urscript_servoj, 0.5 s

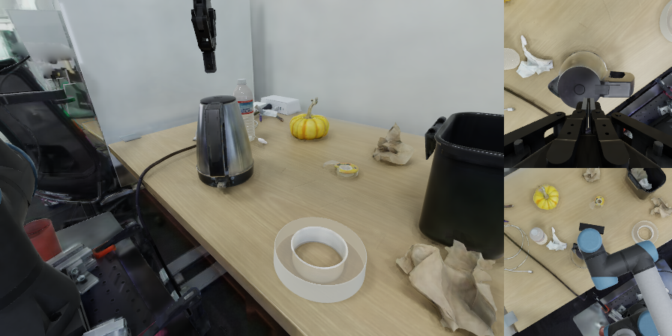R joints -191 -103 107 -94 -90 31, 413 60 262, 1 1 -100, -67 -74 -1, 1. Camera 115 -389 296, 58 67 -46, 73 -68 -5
servoj([-3.3262, -1.8000, 1.8608, -1.6327, -1.5635, 0.5490])
rq_move(252)

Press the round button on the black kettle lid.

servoj([-3.3009, -1.7556, 1.8793, -1.6862, -1.5657, 0.5741])
rq_move(255)
